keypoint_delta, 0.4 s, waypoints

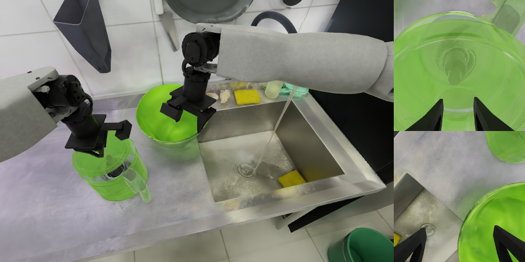R -18 422 355, -15 97 -21, -83 -1 56, 71. L -262 462 290, 1 100 -1, 2 -1 -100, 31. Base. Head -12 52. Camera 652, 1 79 61, 100 -1 0

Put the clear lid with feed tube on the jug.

R501500500505500497497499502 L501504501502501485501500518 E500500
